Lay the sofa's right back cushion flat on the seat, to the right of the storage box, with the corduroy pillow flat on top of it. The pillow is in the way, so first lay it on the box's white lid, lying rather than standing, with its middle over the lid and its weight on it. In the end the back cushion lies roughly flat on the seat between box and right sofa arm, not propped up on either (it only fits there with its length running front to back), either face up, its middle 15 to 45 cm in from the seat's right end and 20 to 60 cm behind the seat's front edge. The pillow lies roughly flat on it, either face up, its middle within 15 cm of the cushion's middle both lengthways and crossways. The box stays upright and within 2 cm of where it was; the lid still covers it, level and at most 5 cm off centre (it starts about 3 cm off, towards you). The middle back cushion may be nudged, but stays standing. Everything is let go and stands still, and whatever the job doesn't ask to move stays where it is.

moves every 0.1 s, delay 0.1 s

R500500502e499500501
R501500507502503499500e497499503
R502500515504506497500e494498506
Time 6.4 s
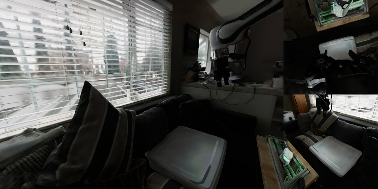C513 R626534426513598484416502445087e675437335

R503500526507509495500e490497510
R505500538510513493500e484496516
R506500549512516492500e479495522
R507500558514519491500e474494527
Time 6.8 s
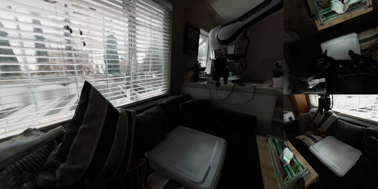C513 R626534431514598489412508453087e674437337

R507500565516521490500e470495532
R506500571517523490500e468496537
R504501575519524491500e467497541
R503502579520525492500e466499545
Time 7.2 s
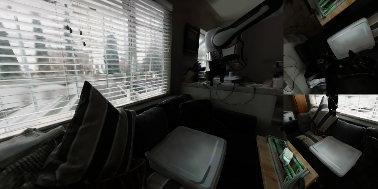C513 R628534448521598502406520474087e668436344

R502504582522525493500e467502548
R501505584522525495500e468504551
R499508585523525497500e469507553
R497510586523524499500e471510555
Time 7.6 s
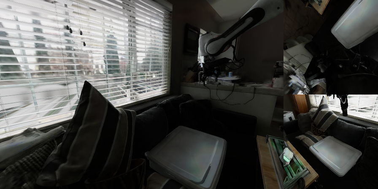C513 R629535469528594517404528503087e660436355

R495512585523523501500e473513556
R493515583523522503500e476516556
R491517580523521504500e479519556
R490520577522519506500e482521555
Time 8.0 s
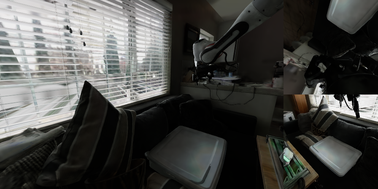C513 R628538492532589532407522531087e653439368

R489522573520518508500e485523554
R488524569519516510500e488525551
R488525564518515511500e491526549
R488525559516513512500e494526545
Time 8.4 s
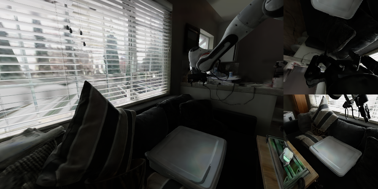C513 R625545510532584544414507550087e649444382

R488525553515512512500e496526542
R489523548513510512500e498525538
R490521542511509512500e499524533
R491518536510508511500e500521529
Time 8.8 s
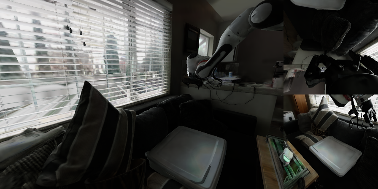C513 R622553523528581552420490559087e647450392

R492515531508506509500e501519524
R493511525507505507500e502516520
R494507520505503506500e502512515
R496503515504502504500e502508510
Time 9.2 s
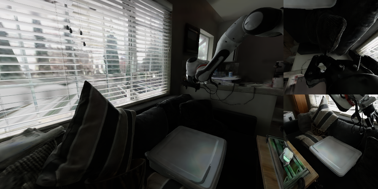C513 R620558529525580555425479563087e647455398

R498500512503501502500
R498498510
R498498509
R499498508
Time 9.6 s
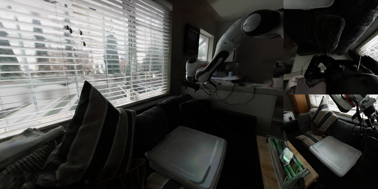C513 R620558530524579556427477564087e647456399

R499499508
R500500507
R500500505
R500501503
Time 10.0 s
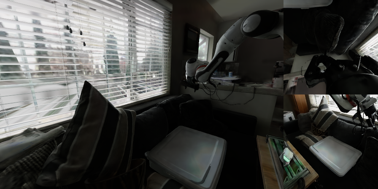C513 R620558532524578557427476564087e647456400

hold
hold
hold
hold
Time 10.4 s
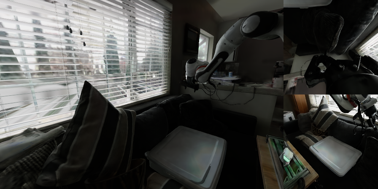C513 R620558533524578557427475564087e648457401

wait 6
R504510508
R508522517
R512532526
R510529525
R510532529
R509533531502499499500
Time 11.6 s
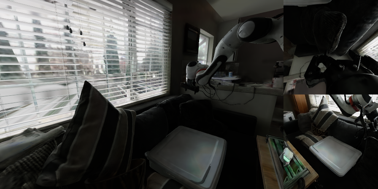C513 R623566537524579557427476564087e648462405

R510535535
R508527529
R508529530
R509530532
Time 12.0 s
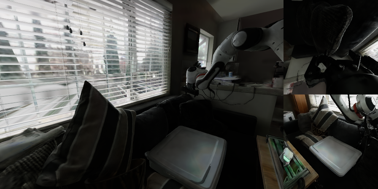C513 R626575544524579557427476564087e648470412

R510533536
R508526530
R508529532502498498500
R509530533502498497500
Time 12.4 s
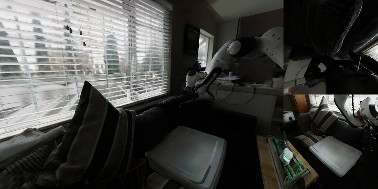C513 R629584551524578557428475565087e648479418

R509532536502498497500
R510536538501497497500
R510538539501497498500
R507530532
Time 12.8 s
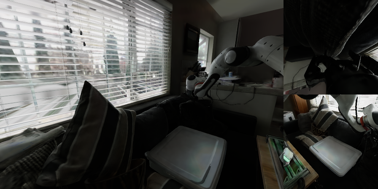C513 R633593558525577558427475564087e649490423

R505529531
R503528531
R503530532
R506532532
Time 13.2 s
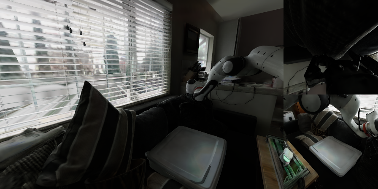C513 R636601566524577559427475563087e650504426

R509528519
R512524506
R518519490495501496500
R524515479491501494500
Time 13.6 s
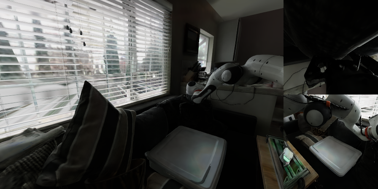C513 R638605572523575562426473562087e652516428

R534513468487501490500
R544512458482501486500
R542511458482501486500
R544510453481502485500
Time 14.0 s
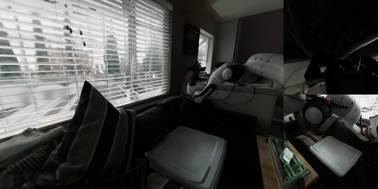C513 R643605569527577558425480563087e653513428

R544508450479501485500
R537506454482501486500
R538504452481501486500
R540502450480501485500
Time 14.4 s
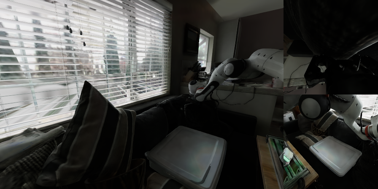C513 R653606562536580548424496565087e654506427

R535502455482501487500
R537500453481501487500
R540497451480501486500
R535496457482501487500
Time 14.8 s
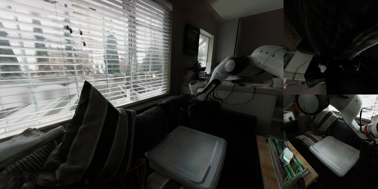C513 R661607553545581537425512564087e655501427

R535494459482501487500
R536493461482501487500
R531496477485501490500
R525498491489501493500
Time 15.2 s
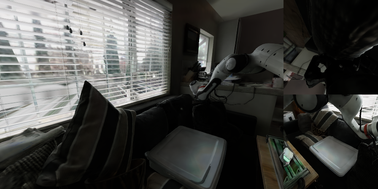C513 R670607546554580527427528562087e655499426

R518500502492501496500
R512501504494501497500
R508503508495500497500
R506504508495500498500
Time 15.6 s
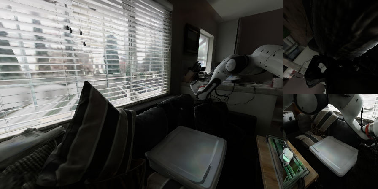C513 R675607546557579523428533561087e656501427

R504504509495500498500
R503505509496500499500
R501505509496500499500
R500505508496500499500
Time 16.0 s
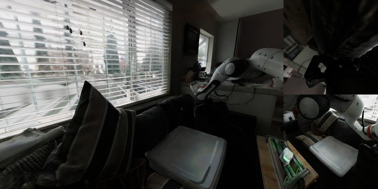C513 R677608550557579523429534561087e656506427

R499504508496501499500
R498504506496500499500
R497503503496500500460
R495502500496500500460
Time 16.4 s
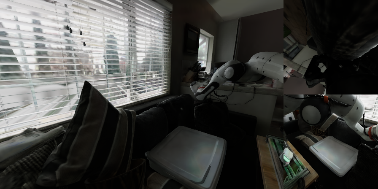C513 R678609552558578523429535561086e656512428

R495501498496500500460
R495501496495500500460
R496502495495500499460
R498502494495500499460
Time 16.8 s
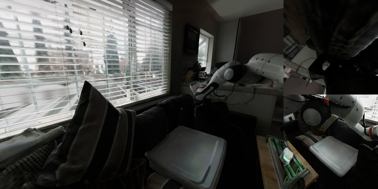C513 R677609553557579523429534561051e656514428

R499502496497500499460
R499501498498500499462
R499501499499500500462
R500501499500500500463
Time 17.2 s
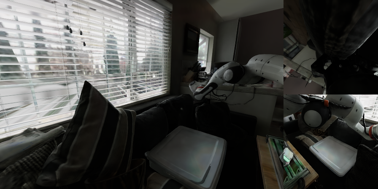C513 R677609552558579520429537560038e655515428

hold
hold
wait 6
R505482495502501505490
R511462489504501510490
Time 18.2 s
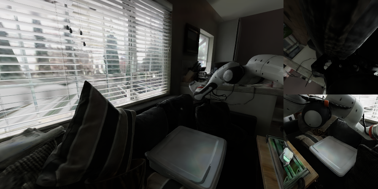C513 R677609552558579519429538560037e656514428

R516443484505502515490
R520427481506502519490
R517418478506501521490
R510414476506499521490
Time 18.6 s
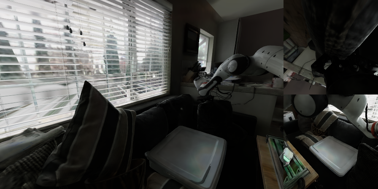C513 R684599550550584520428528564037e661500426

R497433480505497515490
R490432481505495514490
R486430482506495514490
R486421483507494516466
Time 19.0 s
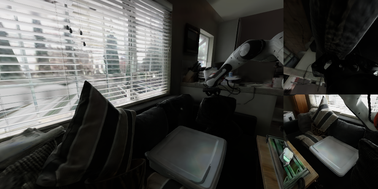C513 R689583544537590523427513568034e671480419

R490432487506494512467
R494425485506494511467
R493420483507494511490
R490413483508495513490
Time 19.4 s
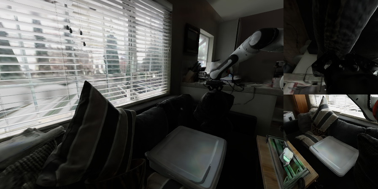C513 R688569541522594527426497567033e676469411

R490426487507495509490
R490422485507495509490
R488420484508495511490
R487413484509495513490
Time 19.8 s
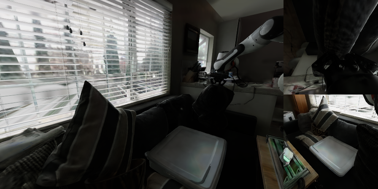C513 R687553537508594532427484566032e679460402

R491427488508495509490
R492424486508496508490
R490422484508496510490
R487415482509496513490
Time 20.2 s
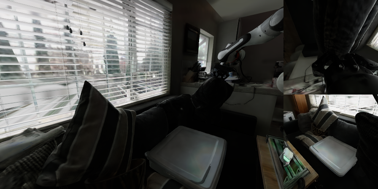C513 R686537534495592538430470564032e680453393

R489428485507496508490
R490446488505496503490
R489464491503496499490
R488475495502496499490
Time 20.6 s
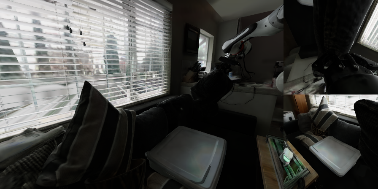C513 R686523531485589543433459562032e680448387

R489478498502497499490
R491476499502497499490
R494475500502498499490
R497480499
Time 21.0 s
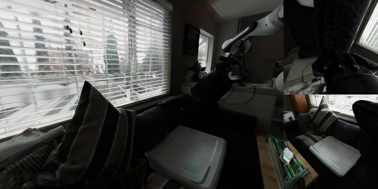C513 R684521530484589543431459560032e679447385

R499487500
R501495501
R502501503
R502504504
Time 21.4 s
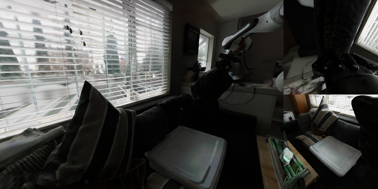C513 R683516529485589544430459559032e678446383

R501504504
R500503505
R500503505
R500501505
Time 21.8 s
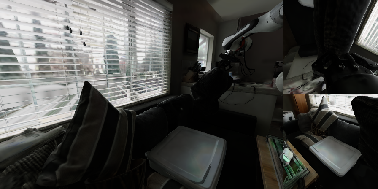C513 R684517529485589543431459559032e678446383

R499500504
R499499503
R498499502
R498499501
